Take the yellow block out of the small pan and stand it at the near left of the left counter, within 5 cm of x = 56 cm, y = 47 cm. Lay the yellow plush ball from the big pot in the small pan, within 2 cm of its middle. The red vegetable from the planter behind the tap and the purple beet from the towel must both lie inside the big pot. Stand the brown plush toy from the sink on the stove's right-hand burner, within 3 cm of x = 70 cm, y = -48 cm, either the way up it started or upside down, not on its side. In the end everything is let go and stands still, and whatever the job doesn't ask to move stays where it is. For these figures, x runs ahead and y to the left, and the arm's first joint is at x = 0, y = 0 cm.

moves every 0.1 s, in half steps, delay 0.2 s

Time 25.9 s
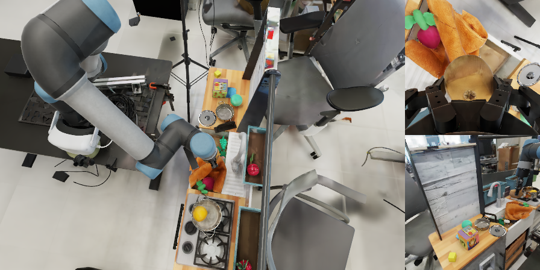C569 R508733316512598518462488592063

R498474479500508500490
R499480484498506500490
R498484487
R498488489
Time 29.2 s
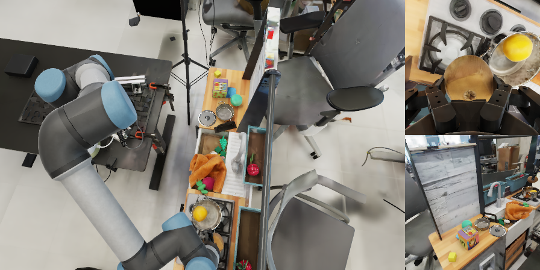C569 R508734223516598514480489597063

R485514471
R492512486
R497510495
R498510500
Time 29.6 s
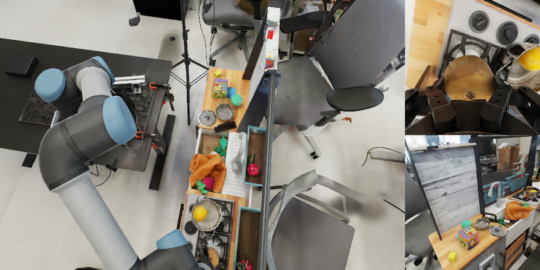C569 R505735216516598514480489597063

R500508502
R500506502
R500504502
hold
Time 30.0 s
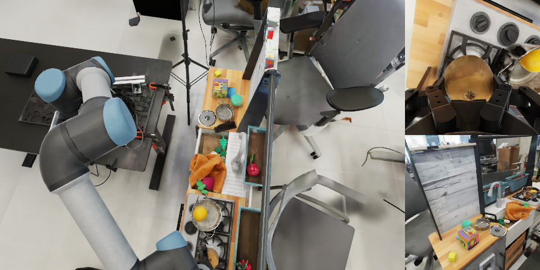C569 R505736215515598515480488597063

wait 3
R503508496
R507516493
R510524490
R513528486
